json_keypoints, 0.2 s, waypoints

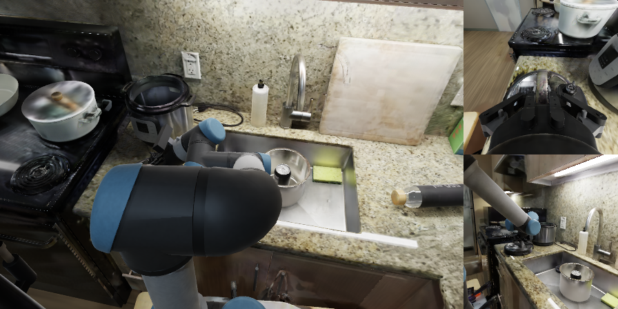R 402 377 96, -4 74 -67, 100 6 0, 21. Camera -195 -13 849, 68 14 -72, 20 -98 -1
{"arm": {"points": [407.6, 287.4, 175.8, 382.0, 375.4, 95.7, 422.5, 377.7, 95.6]}}

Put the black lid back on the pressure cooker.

{"arm": {"points": [407.0, 287.0, 189.5, 391.8, 375.6, 109.5, 411.8, 376.8, 109.5]}}
